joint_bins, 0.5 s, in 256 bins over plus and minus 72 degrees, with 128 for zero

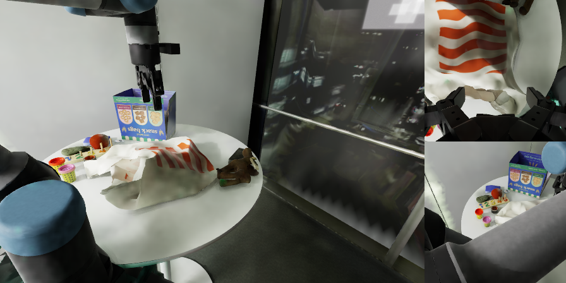R joints -199 -116 116 -91 -91 14, 24 -336 306, -2 -3 -100, -84 54 0, 85. Camera -356 137 474, 34 -84 -43, -92 -39 3

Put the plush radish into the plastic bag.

163 148 129 105 130 83 255
